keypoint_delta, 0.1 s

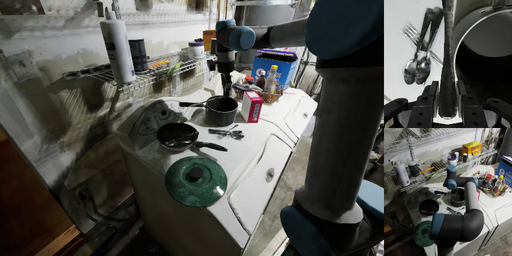R 171 326 770, 14 99 0, -6 0 100, 19. Camera 537, 1 57 82, 100 -1 0

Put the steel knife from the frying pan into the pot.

R587482539520494509529494473
